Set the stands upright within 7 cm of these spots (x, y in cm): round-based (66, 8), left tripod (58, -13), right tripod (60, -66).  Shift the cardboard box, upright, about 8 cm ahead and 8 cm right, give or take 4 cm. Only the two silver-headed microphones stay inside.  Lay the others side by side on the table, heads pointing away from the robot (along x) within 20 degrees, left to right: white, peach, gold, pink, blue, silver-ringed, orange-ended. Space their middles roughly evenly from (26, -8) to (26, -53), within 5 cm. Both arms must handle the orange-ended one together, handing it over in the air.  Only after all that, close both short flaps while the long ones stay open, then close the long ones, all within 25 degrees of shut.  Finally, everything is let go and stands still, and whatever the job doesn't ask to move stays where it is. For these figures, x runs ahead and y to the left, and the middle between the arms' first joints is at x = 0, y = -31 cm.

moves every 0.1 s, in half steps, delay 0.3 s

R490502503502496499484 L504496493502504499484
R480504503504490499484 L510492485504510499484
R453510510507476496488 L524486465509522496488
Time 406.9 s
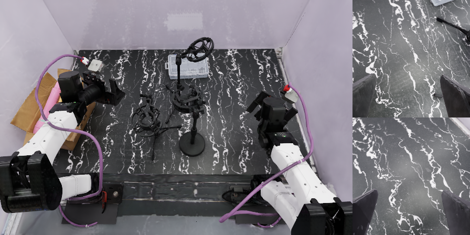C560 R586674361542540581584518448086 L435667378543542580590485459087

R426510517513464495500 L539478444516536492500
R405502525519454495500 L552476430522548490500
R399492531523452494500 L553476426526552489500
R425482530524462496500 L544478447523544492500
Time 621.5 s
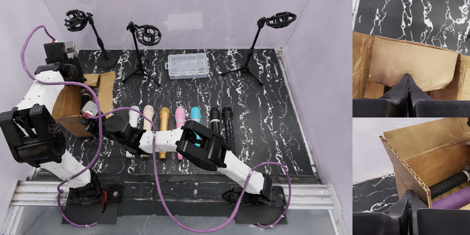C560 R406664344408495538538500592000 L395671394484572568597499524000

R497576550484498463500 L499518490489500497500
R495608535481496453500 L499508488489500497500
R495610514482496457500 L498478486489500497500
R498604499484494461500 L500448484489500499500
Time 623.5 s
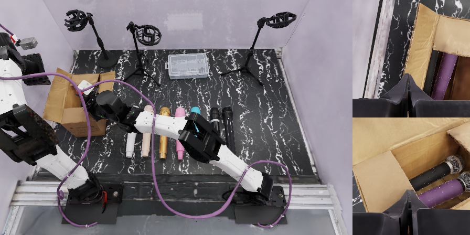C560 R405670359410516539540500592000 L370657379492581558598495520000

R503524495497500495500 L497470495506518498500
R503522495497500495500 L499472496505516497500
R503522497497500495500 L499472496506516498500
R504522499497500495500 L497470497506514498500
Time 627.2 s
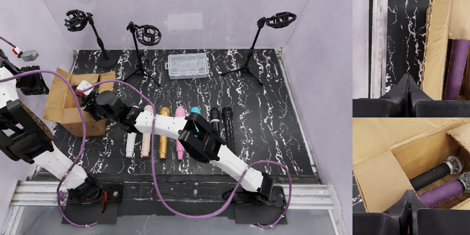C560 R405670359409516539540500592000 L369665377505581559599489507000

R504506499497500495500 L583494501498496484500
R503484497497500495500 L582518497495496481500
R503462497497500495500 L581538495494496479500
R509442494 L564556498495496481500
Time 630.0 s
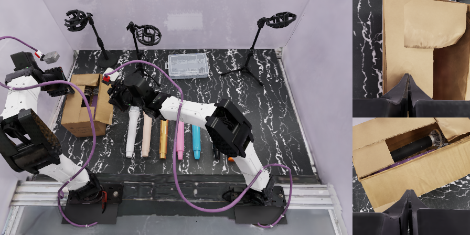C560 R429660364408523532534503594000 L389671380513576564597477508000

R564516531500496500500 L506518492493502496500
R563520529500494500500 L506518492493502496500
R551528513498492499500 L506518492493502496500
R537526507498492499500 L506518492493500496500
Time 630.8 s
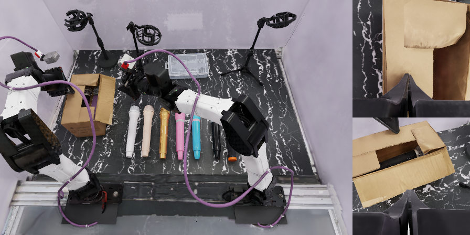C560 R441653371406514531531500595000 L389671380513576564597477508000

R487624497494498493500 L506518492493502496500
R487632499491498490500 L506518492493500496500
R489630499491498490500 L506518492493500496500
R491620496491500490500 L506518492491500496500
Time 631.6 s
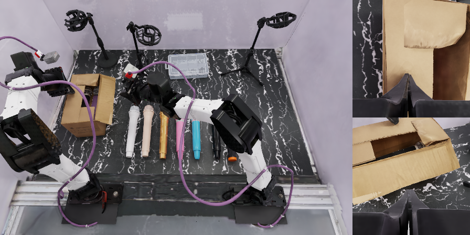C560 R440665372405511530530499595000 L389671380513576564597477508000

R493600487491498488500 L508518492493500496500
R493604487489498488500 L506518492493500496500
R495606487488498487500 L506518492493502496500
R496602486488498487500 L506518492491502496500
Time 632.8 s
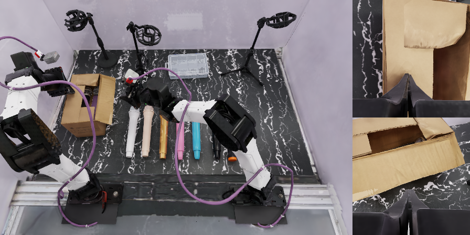C560 R439672372405511530530499595000 L389671380513576564597477508000

R501492502 L506518492493502496500
R499486504 L506518492491500496500
R499486504 L508518492493502496500
R499486504 L506518492493502496500
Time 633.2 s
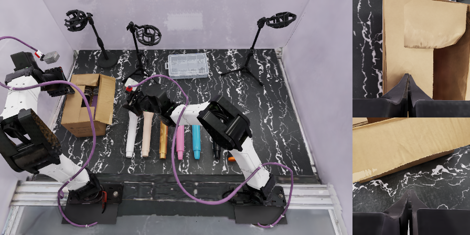C560 R439682370406517528529502596000 L389671380513576564597477508000

R499486504 L506518492493502496500
R499486504 L506518492491500496500
R499486504 L508518492493502496500
R499486502 L506518492493502496500
R499486502 L508518492493502496500
R499488502 L506518492491502496500
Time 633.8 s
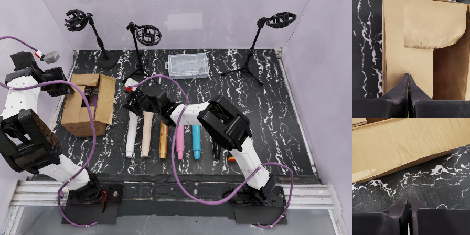C560 R439682370406517529530501596000 L389671380513576564597477508000

R499488502 L506518492493502496500
R501488502 L506518492493502496500
R500492500 L506518492491500496500
R502494499 L508518492491502496500
R502494499 L506518492493502496500
R502494499 L506518492493502496500
R500492500 L506518492493502496500
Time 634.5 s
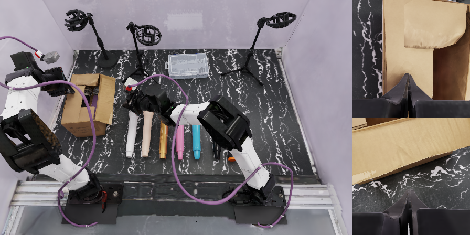C560 R439681370406517529530501596000 L389671380513576564597477508000

R502500499 L508518492491502496500
R502508499 L506518492491502496500
R501528498 L506518492493502496500
R501546498 L506518492493500496500
R497546497 L506518492493502496500
R495552497 L508518492491502496500
R474560495 L508518492491502496500
R452564492497500495500 L506518492493502496500
R433562489497500495500 L506518492493502496500
R426556484495498495500 L506518492493502496500
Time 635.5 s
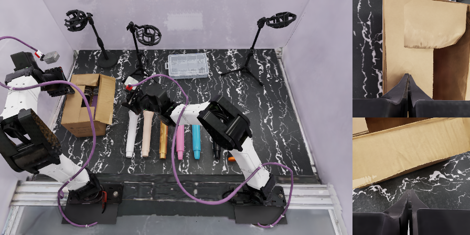C560 R438679371405514530530500595000 L389671380513576564597477508000

R443540486494500491500 L508518492491502496500
R461526494491500490500 L506518492493502496500
R483508498491502488500 L506518492491502496500
R492492500491502490500 L506518492491502496500
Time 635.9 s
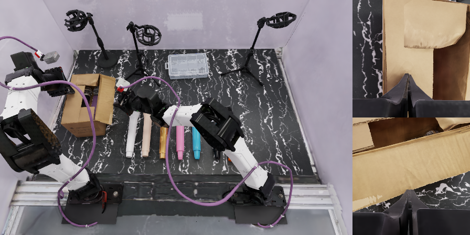C560 R427678369405510528528499596000 L389671380513576564597477508000

R498478499493502489500 L508518492493502496500
R498454494494500491500 L506518492493502496500
R498436494 L506518492491500496500
R498426494 L508518492491502496500
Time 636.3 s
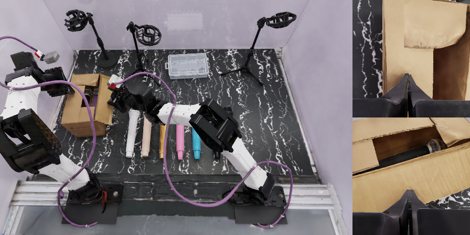C560 R425676370405514529529501596000 L389671380513576564597477508000

R496448493 L506518492493502496500
R494480493 L506518492493502496500
R479498491 L506518492493500496500
R464502491 L506518492491502496500
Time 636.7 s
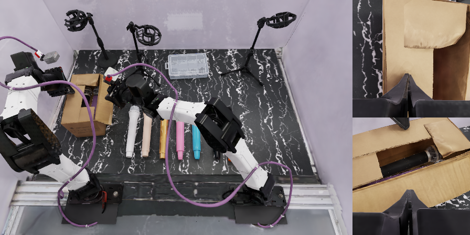C560 R424664370405514529530501596000 L389671380513576564597477508000

R447498489 L508518492491502496500
R437518488 L506518492491502496500
R433568491493500487500 L506518492493502496500
R434608495489502482500 L506518492493502496500
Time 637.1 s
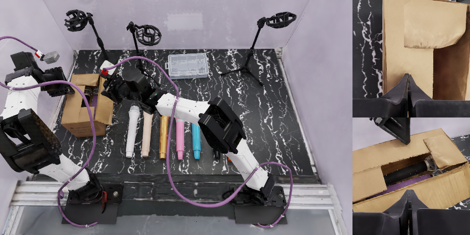C560 R421653370405510529529500596000 L389671380513576564597477508000

R439628497489502480500 L506518492491500496500
R446628498489502482500 L506518492491502496500
R456624499492502486500 L506518492493502496500
R465622499493502487500 L506518492493502496500
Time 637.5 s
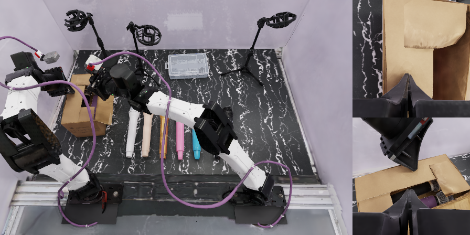C560 R412652368405509529529499596000 L390671380513576564597477508000

R477614500493502489500 L508518492491502496500
R483604498496500491500 L506518492493502496500
R487584499496500493500 L506518492493500496500
R487570499 L506518492491502496500
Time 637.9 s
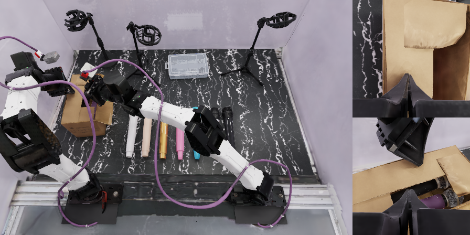C560 R407662368405513529529500596000 L390671380513576564597477508000

R489566497 L506508492491502496500
R489564497 L506496490493502496500
R497540497 L507464486491502498500
R505516495 L505432480492502502500
R529504490497500495540 L504404474492504510540
R552494486497500495540 L497388472497506519540
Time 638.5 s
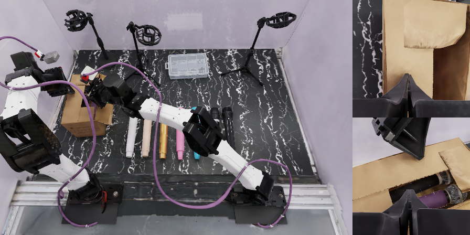C560 R407664368405514529530500595000 L390671379513576563597476508000

R560482486499500496540 L493402467498506523540
R570456492503498505513 L493406458497508528513
R573446493507498511509 L492404454498508532509
R582466499504498509500 L490400455498508533500
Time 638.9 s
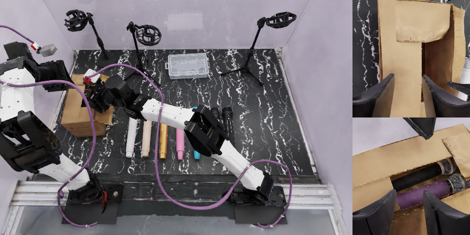C560 R413667365407522529530502595041 L391659378513578561598479506041

R587474502504498507500 L490410461502508531500
R587476500504498507500 L488426464501506527500
R583480495506496507500 L489442468500504523500
R574480491506496507500 L490454476500502516500
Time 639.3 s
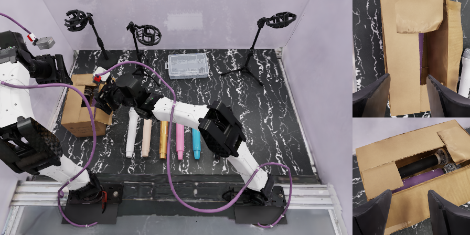C560 R425660363407520530531502595050 L391649374507580560599490502050

R562482492506496507500 L491460482502500514500
R550490495505496505500 L490464486505500511500
R541498498505496503500 L489464488505500511500
R535506499 L489464490507500511500
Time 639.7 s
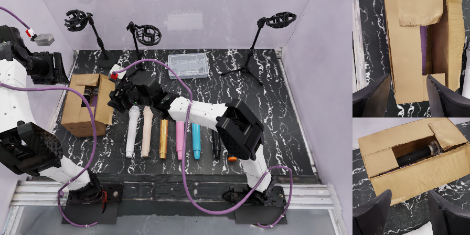C560 R437656362406518530531502595050 L391646372505581558600495500050

R531510500 L489462490507500511500
R527510501 L490466492506498509500
R523508500 L492474494506498507500
R523508500 L497488495
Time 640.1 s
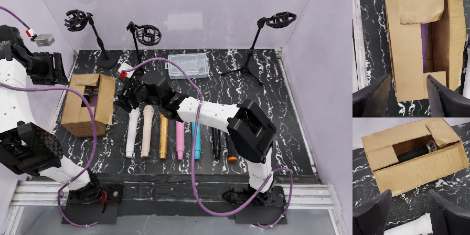C560 R443654361406517530531503595050 L391645371503582558600496499050

R523508500
R521510501 L498506501
R516512504 L499506502
R509514504 L499506502
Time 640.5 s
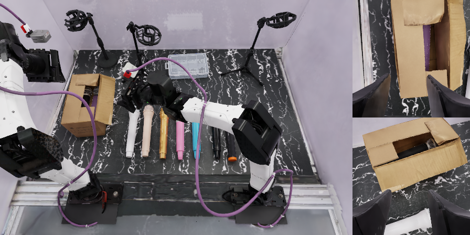C560 R446653360406517530531503595050 L390641370500580561600500499050

R507516504 L499506502
R505518505 L499506502
R505518505 L499506502
R505516505 L499506502
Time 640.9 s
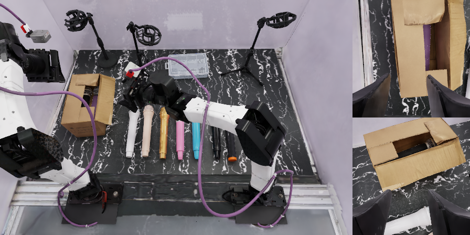C560 R447652360406516530531503595050 L390641370500580560600500499050

R503510503 L499506502
R500506500 L499506502
R498506499 L499506502
R498506499 L499506502
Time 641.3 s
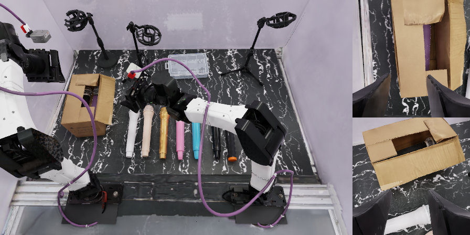C560 R448654361406516529530501595050 L390641370500580560600500499050

R498508501 L499506502
R498508501 L501504502
R498508501
R498508501
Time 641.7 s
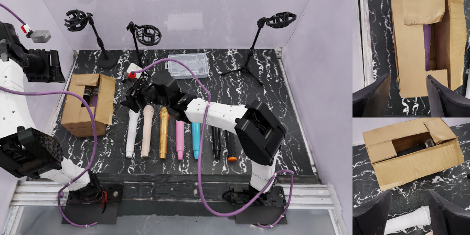C560 R448653361406515529529500596050 L390641371501580560600500499050

R498508501
R498508501
R498508501
R498508501
R500508500
R500508500
R500508500
R500508500
R500508500
R500508500
R500506500
R500506500
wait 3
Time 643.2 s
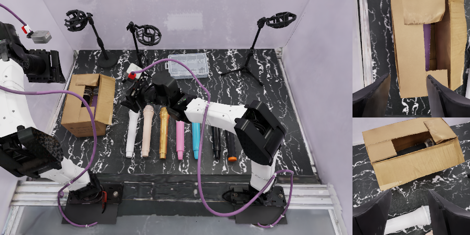C560 R448654361406516529529500596050 L390642370501580560600500499050

R494510491498504501460 L501510504499500496460
R485518483501508502460 L502520508500498494460
R470534466501518504460 L503540518500496485460
R457542453504526507488 L505554526501492479489
R451534449505528511495 L504552530505492478495
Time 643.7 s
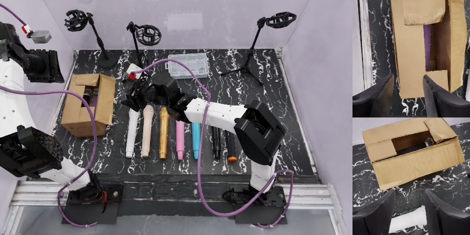C560 R448655361406517530531501595012 L390643371501580560600499500012

R450528453508532514500 L505554534504490476500
R456520466508538516500 L505550536507492478500
R455518470511542518500 L506550540508490475500
R471504483508534516500 L504534532508494481500
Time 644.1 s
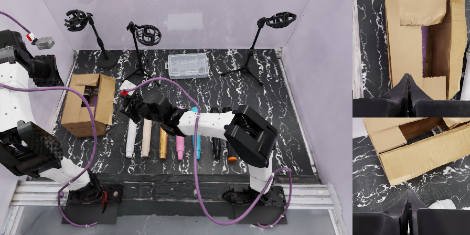C560 R441666350409519537538500593000 L391652373506581558599489504000

R470506481508534516500 L503524526507496486500
R470504481507536519500 L502512522508496490500
R461508471508538521500 L503514518506498490500
R454518467507534519500 L503522512504498491500
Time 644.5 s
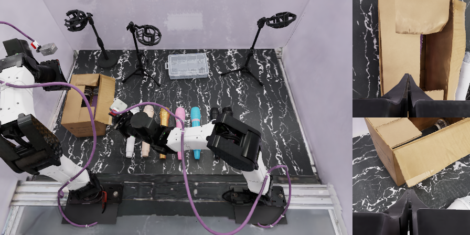C560 R435674343414517549549497587000 L392660377511580559598480509000

R454508475508530521500 L503524510502500493500
R466488497508526523500 L502522506
R477478514506522523500 L502526506
R482474519506516521500 L500528506
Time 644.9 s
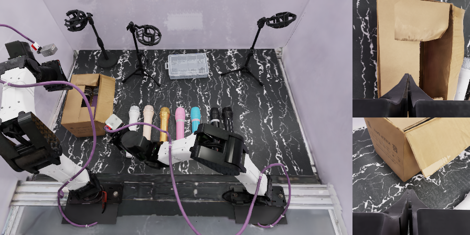C560 R429684337421515560560495580000 L392663378513579561597477510000

R483474515503510520500 L499530504
R484470508502506516500 L499524504
R487466505502504514500 L498518507
R487460505502504514500 L500518506
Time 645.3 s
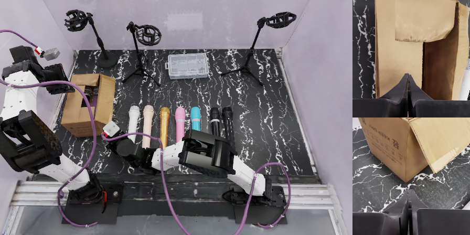C560 R428688339426511566566495575000 L392668378513579560597476510000

R486460504502502514500 L499516504
R488462503502502514500 L499514504
R488462503502502514500 L501514502
R490466503501502512500 L501520498
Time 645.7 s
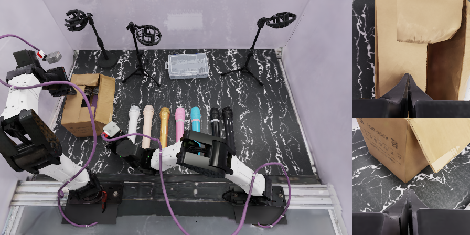C560 R427688339426511566566496575000 L392671378513578561597476510000

R492474502503502510500 L501520496
R496486501 L502518493
R500494500 L502520491
L502520491494500500500
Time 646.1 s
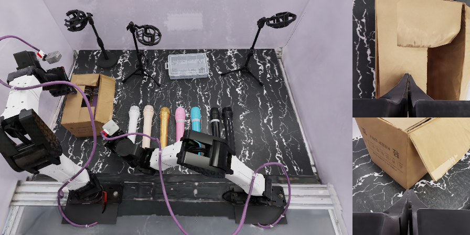C560 R426684340426506567567499574000 L392671380514576563597475509000

R501504498 L502520491494500500500
R501504498 L501520489494500500500
R501506498 L501520489492500500500
R501504498 L501520489492500500500
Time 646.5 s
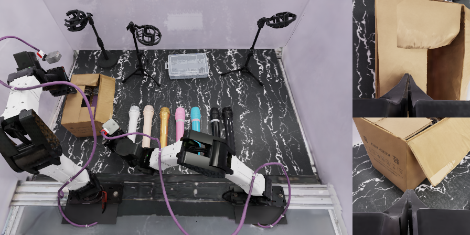C560 R426683340427505568568500574000 L392671380514576564597475509000

R501504498 L501520489492500500500
R499504498 L501520487492500500500
R499504498 L501520489492500500500
R499504498 L501520489492500500500
R499504498 L501520487492500500500
R499504498 L501520487492500500500
R499504498 L501520489492500500500
R499504498 L501520489492500500500
R501504498 L501520489492500500500
R502504499 L501520489492500500500
R502504499 L501520487492500500500
R502504499 L501520489492500500500
R502504499 L501520489492500500500
R502504499 L501520487492500500500
R500504500 L501520489492500500500
L501520489492500500500
L501520489492500500500
R499504504 L501520487492500500500
R498504509 L501520487492500500500
R494504518499502498500 L501520489492500500500
R491504529 L501520487492500500500
R486502543499504498500 L501520489492500500500
R484498550 L501520487492500500500
R486494557500506500500 L501520489492500500500
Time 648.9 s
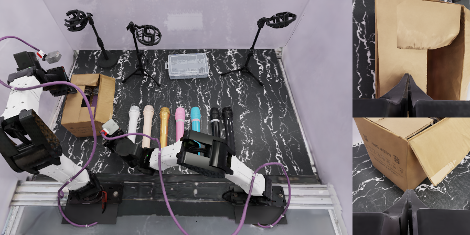C560 R425684340426505568568499574000 L392671380514576564597475509000

R490496563 L501520487492500500500
R491498552 L501520489492500500500
R492498539 L501520487492500500500
R498496525 L501520489492500500500
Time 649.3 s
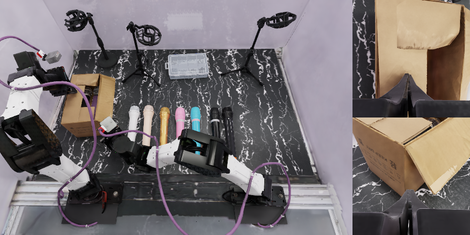C560 R423684345428505569569499572000 L392671380514576564597475509000

R503488520 L501520487492500500500
R514480521 L501520489492500500500
R525472522 L501520489492500500500
R531462525 L501520489492500500500
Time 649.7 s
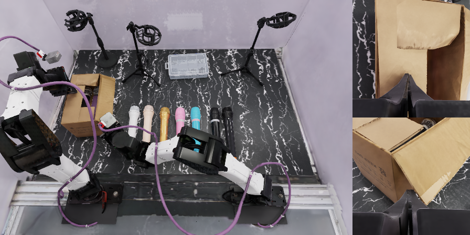C560 R423685347428506569570499572000 L392671380514576564597475509000

R535444524 L501520489492500500500
R529410523502502508500 L501520487492500500500
R525392522503502512500 L501520487492500500500
R516386523503500512500 L503520487492500500500
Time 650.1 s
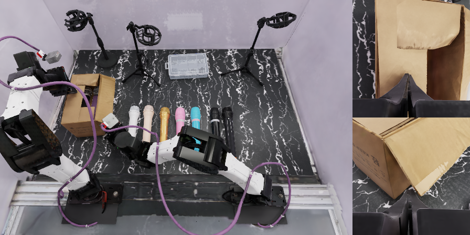C560 R426689348429510569569496572000 L392671380514576564597475509000

R511378526504500514500 L503520487492500500500
R499370529502494514500 L503520487491500498500
R489360530502488516500 L504520484489500499500
R479356530501484518500 L504520484489500499500
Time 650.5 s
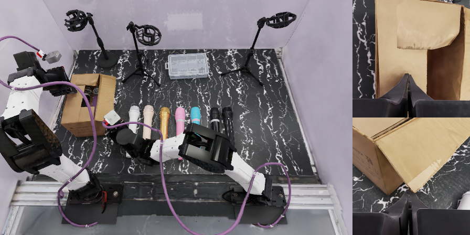C560 R429685349429513569569495572000 L392671381513575565597476508000

R479360530504488522500 L506520484489500499500
R476356527504486524500 L509520481489502497500
R478362525505488526500 L513522478486502493500
R478364525505488526500 L515524478486502493500
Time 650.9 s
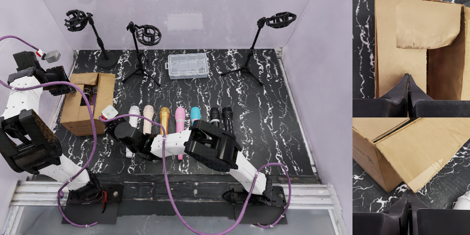C560 R428682350426519565565494576000 L390670382511574566597477509000

R464356530505486528500 L517524477486502493500
R468358529506490530500 L519524476485502491500
R475362529506492530500 L521524476485502491500
R480394532503492520500 L514522476486502493500
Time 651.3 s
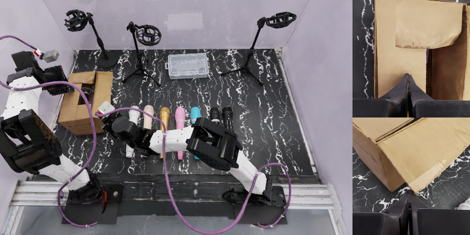C560 R426681350423522560560494579000 L389670382510574567597478510000

R473414538501490512500 L511522479486500495500
R455410543501484512500 L507520480487500497500
R446426547501482512500 L506518482489500497500
R447446549501482510500 L508518481488500495500
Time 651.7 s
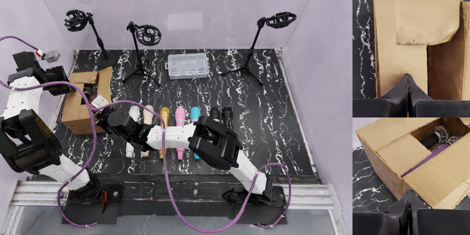C560 R420672350418519553554497584000 L390670382512574566597477508000

R453468550501484510500 L511518480488500495500
R462490545500486506500 L510518483488500495500
R476512525498488499500 L510518483488500495500
R482528511497490495500 L510518483488500495500
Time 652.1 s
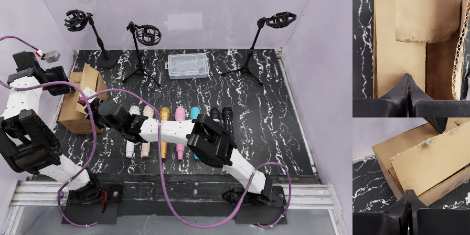C560 R411664354413515546547499589000 L390671381511574566597478509000

R489530505497492497500 L510518483490500494500
R492526508 L510518483490500494500
R492524508 L510518483488500495500
R492518510 L510518483488500495500
